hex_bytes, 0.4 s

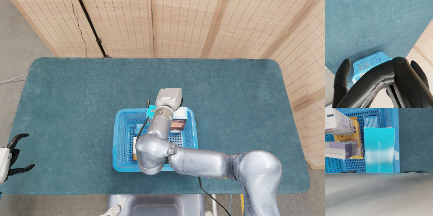R 32 644 253, -15 99 -6, 5 7 100, 82, tips -24 80 131, -33 147 136, -34 78 85, -46 79 69, -62 78 62. L -456 647 95, 53 71 46, -10 -48 87, 99, tips 27 72 135, 37 157 132, 37 79 83, 48 81 66, 63 82 57. Camera 856, 2 93 38, 100 -2 0

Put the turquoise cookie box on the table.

7F480A8897F67EB8331C9800800800800800800800800800800800800800800800800800800800800800000800800800800800800800800800800800800800800800
